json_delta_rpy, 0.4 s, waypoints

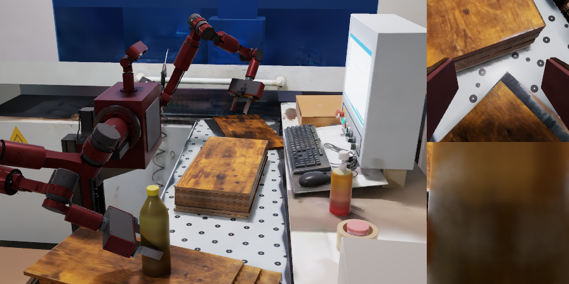R 247 -688 124, 82 28 -51, -32 95 1, 92. L 419 347 213, -26 -52 -81, -89 46 0, 61. Camera 521 -1774 827, -10 93 -34, 99 10 0

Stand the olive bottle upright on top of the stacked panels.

{"right": {"position": {"x": -6.0, "y": -2.4, "z": 4.4}}, "left": {"position": {"x": 0.0, "y": 0.0, "z": -0.1}, "rotation": {"roll": 0.0, "pitch": -0.1, "yaw": -0.1}, "grip": 0.66}}
